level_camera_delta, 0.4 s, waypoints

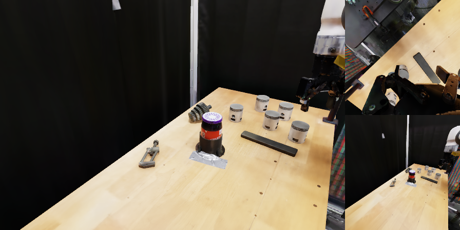R 441 306 569, 0 100 -9, -98 -1 -19, 88. Camera 475, -1 48 88, 100 3 0

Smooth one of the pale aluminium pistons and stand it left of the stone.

R522585578510543498500
